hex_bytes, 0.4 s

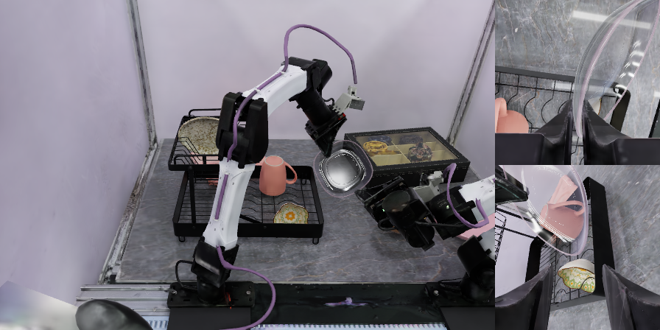R 294 617 788, -16 13 98, 57 82 -2, 46. L 217 567 932, 59 81 -3, 16 -15 -98, 6. Camera 790, 0 55 83, 100 0 0

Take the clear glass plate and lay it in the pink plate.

8008008008008008007527FC7FC800800800800FFF
